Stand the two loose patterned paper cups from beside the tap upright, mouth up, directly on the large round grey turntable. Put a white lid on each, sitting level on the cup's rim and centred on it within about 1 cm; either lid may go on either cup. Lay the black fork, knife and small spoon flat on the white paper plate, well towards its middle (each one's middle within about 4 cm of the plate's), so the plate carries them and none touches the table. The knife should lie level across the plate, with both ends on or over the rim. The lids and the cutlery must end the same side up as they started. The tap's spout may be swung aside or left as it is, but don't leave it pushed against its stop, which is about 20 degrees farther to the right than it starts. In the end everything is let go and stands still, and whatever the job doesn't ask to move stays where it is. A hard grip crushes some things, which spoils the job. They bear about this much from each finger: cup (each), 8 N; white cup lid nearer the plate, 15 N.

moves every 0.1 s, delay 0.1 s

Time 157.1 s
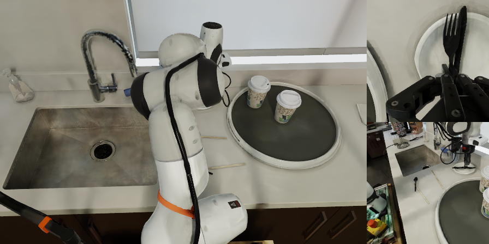C550 R526726477500600500417500556006e496615370

R500510499500500500514
R500509501500500500508
R500508501500500500508
R500507501
R500507502
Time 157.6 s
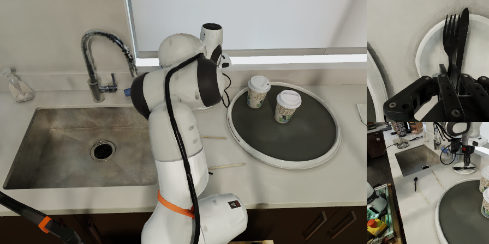C550 R526727477500600499417500556014e496615370

R500506502
R500506502
R500505502
R500503503
R500501503
